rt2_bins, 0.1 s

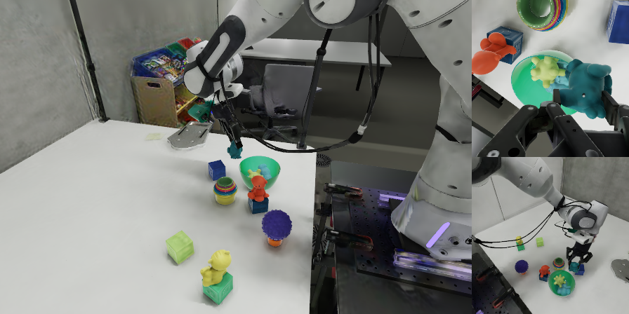R 534 -243 167, -36 -2 -93, 60 -77 -22, 50. Camera 326 550 640, 21 -81 -54, -97 -26 0

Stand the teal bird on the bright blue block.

0 136 128 126 125 130 132 224
